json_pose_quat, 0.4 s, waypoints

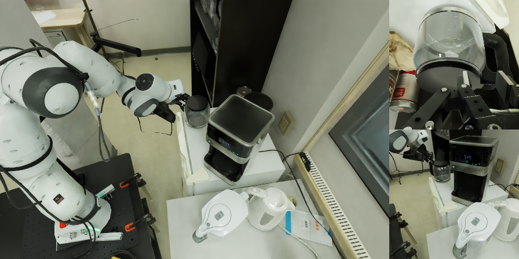R 520 353 195, 47 34 -81, -59 81 0, 38. Camera 325 -369 943, 21 57 -80, 94 -35 0
{"arm": {"position": [0.520, 0.353, 0.195], "rotation": [0.291, -0.297, 0.904, 0.094], "gripper": 0.038}}

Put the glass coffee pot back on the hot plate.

{"arm": {"position": [0.492, 0.431, 0.118], "rotation": [0.333, -0.238, 0.908, 0.088]}}
